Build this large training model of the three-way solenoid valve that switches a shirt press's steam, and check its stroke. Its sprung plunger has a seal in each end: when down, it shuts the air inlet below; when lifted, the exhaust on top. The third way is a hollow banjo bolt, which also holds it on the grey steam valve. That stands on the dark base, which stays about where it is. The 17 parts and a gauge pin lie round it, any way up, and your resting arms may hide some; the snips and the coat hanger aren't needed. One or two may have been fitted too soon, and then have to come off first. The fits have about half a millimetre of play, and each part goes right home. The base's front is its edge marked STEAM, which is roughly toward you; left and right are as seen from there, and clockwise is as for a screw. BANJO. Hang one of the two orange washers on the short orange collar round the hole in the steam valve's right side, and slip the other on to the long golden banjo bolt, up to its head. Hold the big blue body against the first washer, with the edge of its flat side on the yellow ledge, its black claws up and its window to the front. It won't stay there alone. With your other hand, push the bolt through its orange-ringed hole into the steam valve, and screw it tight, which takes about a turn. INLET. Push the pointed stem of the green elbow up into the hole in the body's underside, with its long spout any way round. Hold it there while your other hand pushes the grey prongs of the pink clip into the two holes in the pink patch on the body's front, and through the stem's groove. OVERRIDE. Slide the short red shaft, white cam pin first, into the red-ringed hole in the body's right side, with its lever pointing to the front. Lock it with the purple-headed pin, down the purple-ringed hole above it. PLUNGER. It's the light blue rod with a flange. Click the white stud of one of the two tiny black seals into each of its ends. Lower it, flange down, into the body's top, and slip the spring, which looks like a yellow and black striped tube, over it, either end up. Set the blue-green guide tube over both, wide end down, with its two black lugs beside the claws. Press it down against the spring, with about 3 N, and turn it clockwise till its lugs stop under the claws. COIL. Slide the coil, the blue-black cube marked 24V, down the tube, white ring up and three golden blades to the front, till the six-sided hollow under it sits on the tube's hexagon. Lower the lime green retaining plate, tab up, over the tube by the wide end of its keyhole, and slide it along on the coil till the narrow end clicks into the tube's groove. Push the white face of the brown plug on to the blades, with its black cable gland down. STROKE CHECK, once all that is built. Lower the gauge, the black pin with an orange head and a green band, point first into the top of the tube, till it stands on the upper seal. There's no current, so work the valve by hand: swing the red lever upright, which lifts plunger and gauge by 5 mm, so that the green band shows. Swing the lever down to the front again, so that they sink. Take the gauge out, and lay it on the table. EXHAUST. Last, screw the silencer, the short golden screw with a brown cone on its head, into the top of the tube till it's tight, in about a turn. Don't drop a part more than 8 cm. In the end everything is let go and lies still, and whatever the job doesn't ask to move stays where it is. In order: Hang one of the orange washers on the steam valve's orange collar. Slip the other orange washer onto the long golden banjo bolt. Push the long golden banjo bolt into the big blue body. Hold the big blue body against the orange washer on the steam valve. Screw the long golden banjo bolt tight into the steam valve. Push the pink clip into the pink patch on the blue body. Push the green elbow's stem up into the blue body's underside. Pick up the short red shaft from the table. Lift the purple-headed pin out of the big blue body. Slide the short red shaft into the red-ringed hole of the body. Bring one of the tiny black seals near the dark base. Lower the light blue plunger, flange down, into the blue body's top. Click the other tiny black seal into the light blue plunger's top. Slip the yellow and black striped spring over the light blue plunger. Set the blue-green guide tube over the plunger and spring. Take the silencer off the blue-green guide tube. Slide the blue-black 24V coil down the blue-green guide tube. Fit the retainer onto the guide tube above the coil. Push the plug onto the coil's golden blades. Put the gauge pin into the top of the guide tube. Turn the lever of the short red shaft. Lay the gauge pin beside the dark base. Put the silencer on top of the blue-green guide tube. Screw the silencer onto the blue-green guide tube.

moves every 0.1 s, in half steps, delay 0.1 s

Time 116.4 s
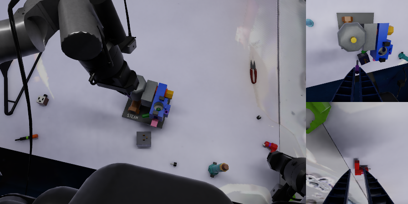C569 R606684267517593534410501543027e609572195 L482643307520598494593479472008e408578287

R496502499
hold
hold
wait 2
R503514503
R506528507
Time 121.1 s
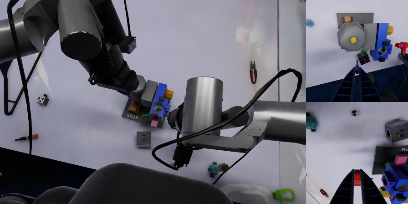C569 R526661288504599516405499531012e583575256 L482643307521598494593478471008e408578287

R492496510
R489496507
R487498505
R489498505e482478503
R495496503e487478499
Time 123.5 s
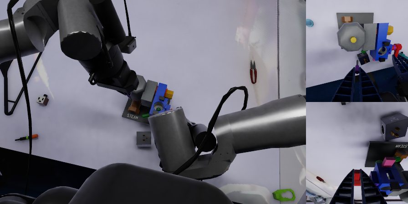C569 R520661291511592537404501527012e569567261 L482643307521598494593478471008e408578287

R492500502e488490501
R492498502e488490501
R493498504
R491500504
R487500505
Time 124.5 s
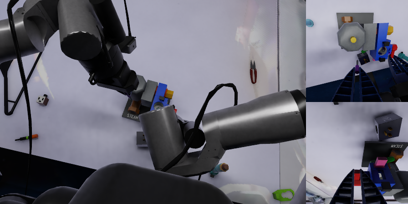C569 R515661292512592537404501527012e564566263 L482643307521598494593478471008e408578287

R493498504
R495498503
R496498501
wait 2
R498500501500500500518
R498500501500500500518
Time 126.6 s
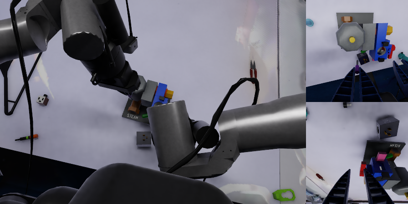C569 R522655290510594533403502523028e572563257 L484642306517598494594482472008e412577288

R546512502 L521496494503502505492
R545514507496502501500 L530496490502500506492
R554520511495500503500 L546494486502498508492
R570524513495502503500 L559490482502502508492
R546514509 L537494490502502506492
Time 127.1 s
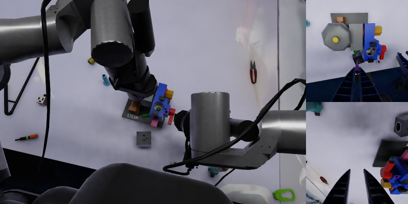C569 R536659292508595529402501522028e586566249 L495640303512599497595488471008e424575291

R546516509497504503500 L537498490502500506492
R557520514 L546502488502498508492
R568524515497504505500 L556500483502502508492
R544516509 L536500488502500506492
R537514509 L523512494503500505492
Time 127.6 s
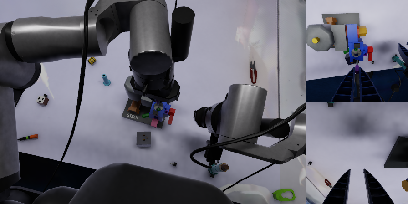C569 R549663295506596527403499523028e595570242 L505640299507600498595493470008e437574292

R535514507499502502500 L517520495502500506492
R535512507e518518483 L517520494502500506492
R528510505e515518488 L514516498
R522508507 L512514497
R518506506500502500500 L508512498501500502492
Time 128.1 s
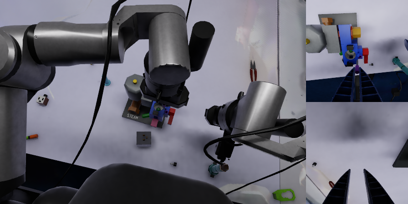C569 R556666296505597526403499524028e599572238 L509643298503600500595497470008e444575291

R514504505 L506512498
R514506505 L506510498501498504492
R514506505499502502500 L506510498
R513504503 L506508498
R513504503 L504508501
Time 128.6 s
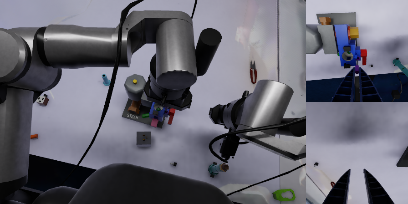C569 R559667297505597525403498525028e600573237 L511646298501600500596499471008e446575291

R507504502 L502506499
hold
hold
hold
L500506500499500502492
L500508500
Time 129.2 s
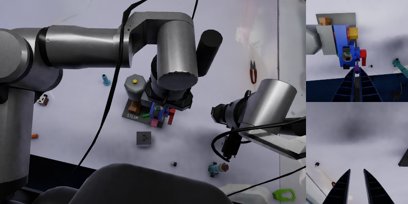C569 R560667297505597525403498525028e600573236 L511646298501600500596499471008e447576291

L500508500
L500508500
L500506500
L500506500
L500506500
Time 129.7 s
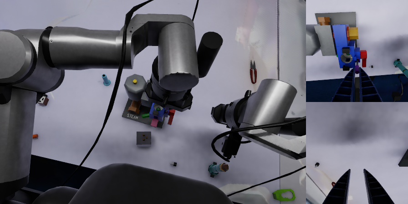C569 R560668297504597525403498525028e600573236 L511648298500600500596499471008e447577292

L499508498
L499508498
L500510500
L500512500
L500514500
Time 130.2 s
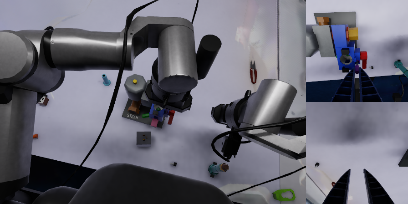C569 R560668297504597525403498525028e600573236 L511650298500600500596499471008e447577292

L500512500
L499512498
L499512498
L500514500
L500512500
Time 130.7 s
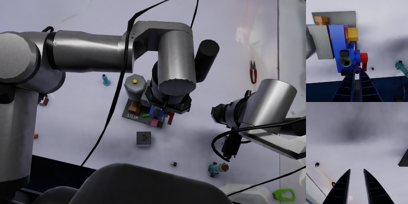C569 R560668297504597525403498525028e600573236 L511653298500600500596499471008e447579292

L500512500
L500510500
L499508498
L499504498
L500500500
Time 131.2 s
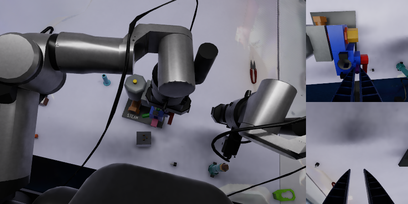C569 R560668297504597525403498525028e601573236 L511654298500600500596500471008e447580292

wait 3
R528500503498504501500 L500500500500500500517
R553500507496508501500 L500500500500500500517
R573502510496510499500 L500500500500500500513
R573506510498508501500
R571506510498508501500
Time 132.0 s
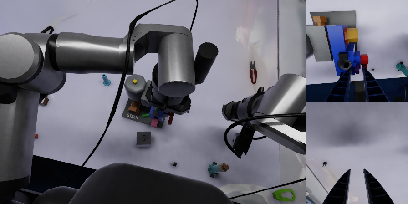C569 R572668299505597522404498529028e603574232 L511654298500600500596500471025e447580292

R572508508498508501500 L500492500
R571510512498506501500 L500486500
R571512510498506499500 L502480501
R560514509498506499500 L495460505502502499500
R553518507498506501500e507520496 L490440509
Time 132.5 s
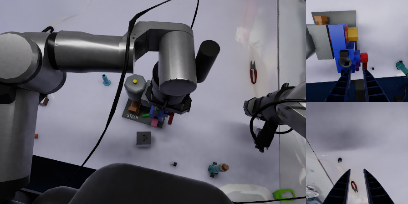C569 R588671302506598520405499532028e605576229 L510650298499600500595500470025e446578292

R545516507e507522496 L473444522506504498500
R539514506498504501500 L455460533506508498500
R533510506 L447468535506508500500
R522512507500504500500 L445480533506504498509
R514516505 L441492534506504498509
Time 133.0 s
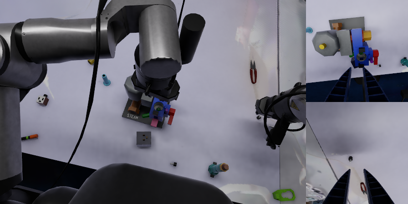C569 R598675303506598518406499535028e606580229 L499640305500600504593501464029e437574291

R511520503 L441498536506504498505
R513520503498502501500 L443502536506504498500
R514518505 L441508534505504497500
R512516505 L444510531505502497500
R507512502 L464506520
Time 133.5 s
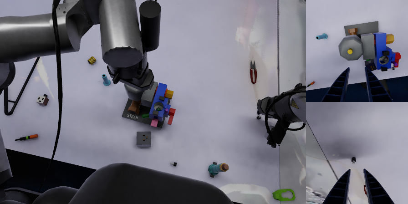C569 R601679304506598518407499536028e605582231 L484642314502600509592502461033e423574290

R504510501498502499500 L473508515502502499500
R504508501 L474510517
R504508501 L474510517502500499500e475496490
R506508500 L479508514503500497500e477494492
R504506501 L482504509
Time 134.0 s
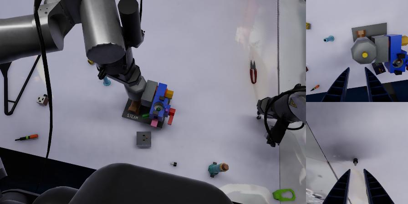C569 R602682305506598517407500537028e605583232 L478644318503599511592501460033e416575289

R502504501 L484504508
R501504502 L487504507
R502504501 L487504507502500499500
R502504501 L489504507
L489504507
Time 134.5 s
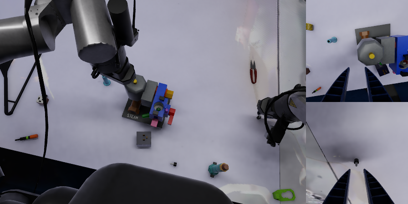C569 R603683305507598517407500537028e605583232 L475645319504599512592501460033e413575288

R500502500 L491502506
L493500504
hold
hold
hold
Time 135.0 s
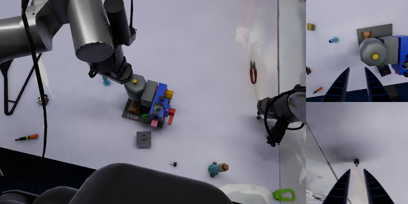C569 R603683305507598517407500537028e605584233 L474645320504599512592501460033e410576287

hold
R501518504 L491506506503510497500
R502536506 L482512511505520495500
R502538501498498501500 L462522522504522493500
R504532501 L452530529506522492500
R503526503 L446534531505518495500
R501518502 L450536530503516495500
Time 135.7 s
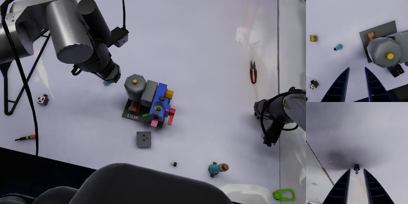C569 R603691306506598516407499537028e604587235 L465651326512598515581499441033e401579283

R501508502 L448540532505516495500
R502504501 L448542532505516495500
L468526519501508498500
R500502500502500499472 L475526517501506498500
R500500500502500499472 L477532523505512495500
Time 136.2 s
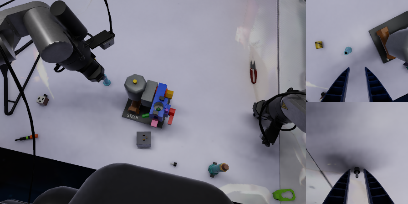C569 R603692307506598517407499537014e604588236 L456659333519597517572498430033e393583279

R501500498500500500486 L467540523505512495500
L467540523505514497500
L479532516503510497500e489526497
L492524508501506498500e494522500
R487478505499502502500 L500520508501506498500
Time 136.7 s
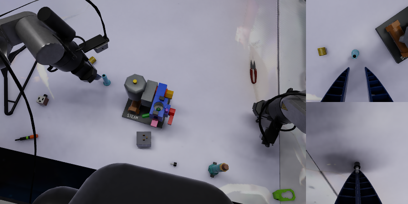C569 R603692306506598517407499537000e603588236 L450668338524595519564499423033e390587278

R472458511495504505500 L500520508503506497500
R450454515496504507500 L500518506501506498500
R437464510498504507500 L497516505502506499500
R427470505496504507500 L499514504
R427474496497502505500 L499516504501504498500
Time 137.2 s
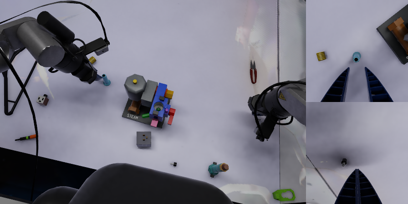C569 R592684307501599511409496542000e602585238 L450672339526594520560500420033e390590278

R426476493499500504500e497498503 L501514504501506498500
R428480486499500502500e499502502 L499514504
R429484483 L501508502
R426488478499498502500
R427488480
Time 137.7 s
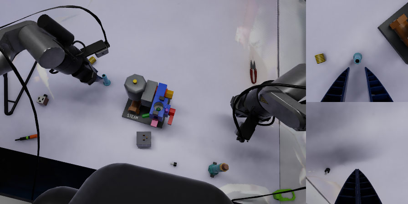C569 R574679302499600510411495545000e601584240 L449674340528594520557500418033e390591278

R430492479
R430496477
R429498475501496498500
R429504473503494497500
R430512471503492497500
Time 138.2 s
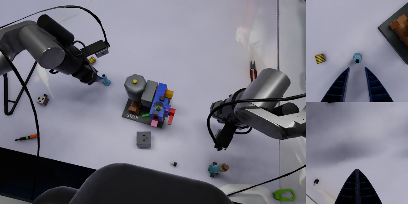C569 R557678297500599511410495544000e598583243 L449674340528594520557500418033e390591278

R434514470501494496500e482520527
R460508480501494498500e489516520
R470522489503494497500
R480534493505496495500
R476536486501492496500
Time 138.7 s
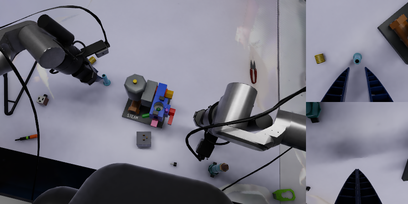C569 R547683292504599515409497541000e595586248 L449674340528594519557500418033e390591278

R482528488501494496500
R485522491
R487520491501496498500
R490516494
R494514493
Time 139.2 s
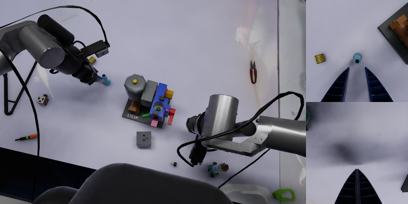C569 R544689291506598516408499538000e592590251 L449674340528594520557500418033e390591278

R498512499
R498514499
R496510501
R498508499
R498508501
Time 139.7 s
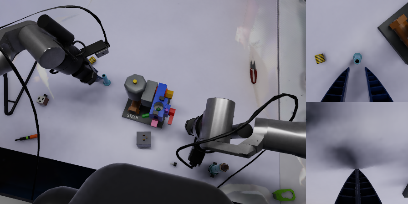C569 R544691290506598516408500538000e592591252 L449674340528594520557500418033e390591278

R498506501
R496502501
hold
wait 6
R500472506
R499444511499502502500
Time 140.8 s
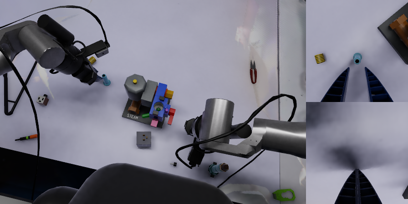C569 R543690290506599515407500538000e592590251 L449674340528594520557500418033e390591278

R532428527497504505500
R565430537498506507500
R579446535499508504529
R573464524501504502529
R569472519501504502519
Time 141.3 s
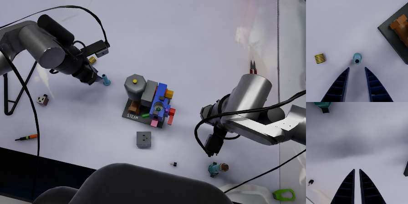C569 R557676296502599512408497539026e598583244 L449674340528594520557500418033e390591278

R542484512
R544488509
R556486508
R574482514
R546490509
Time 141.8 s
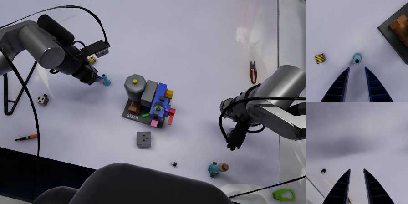C569 R571672299502599512408497540028e602581237 L449674340528594520557500418033e390591278

R546494509
R558494508
R577492511500502500500
R547494506
R545500507502502499500
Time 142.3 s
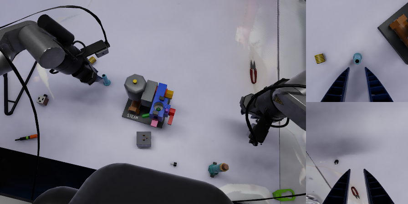C569 R584671302502599512409497541028e604580233 L449674340528594520557500418033e390591278

R556506508501498498500
R568508507501500498500
R546506502e509516487
R533516500501500498500e508518492
R525524502
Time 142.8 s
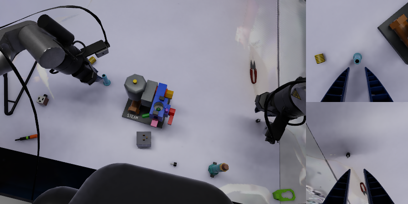C569 R596673304504599514408498538028e605582231 L449674340528594520557500418033e390591278

R520524499501498498500
R516520500
R512516499
R512514499499498498500
R510514497
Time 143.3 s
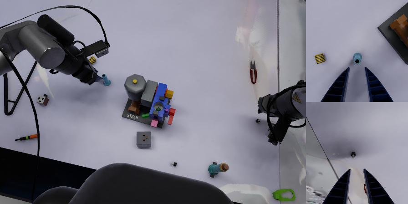C569 R600677304505599516407499537028e606585230 L449674340528594519557500418033e390591278

R508512498
R508512500502500499500
R508512500
R507508496
R505502497
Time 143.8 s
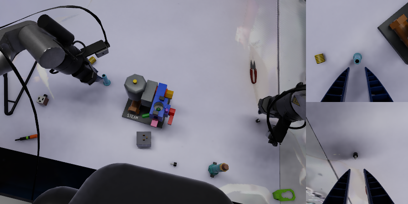C569 R602680305506598517407499537028e606586231 L449674340528594519557500418033e390591278

hold
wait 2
R500502494492502502500
R497502490485506506500
R495504497485508506500
R496508501489506505500
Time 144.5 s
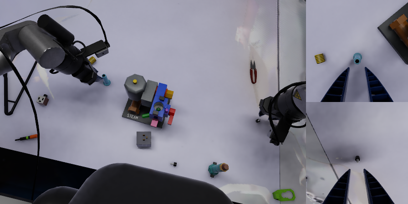C569 R602681303503600508408500540028e605587233 L449674340528594520557500418033e390591278

R494510500491504504500
R495510497491504504500
R495512497491504504500
R498508499495504503500
hold
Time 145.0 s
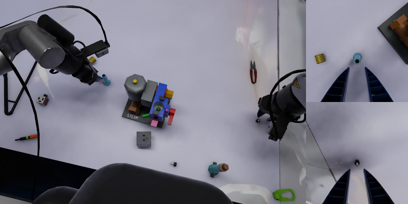C569 R602683302500600501410500544028e603590238 L449674340528594519557500418033e390591278

hold
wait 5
R500514500
R500526500
R499528498
R501516498
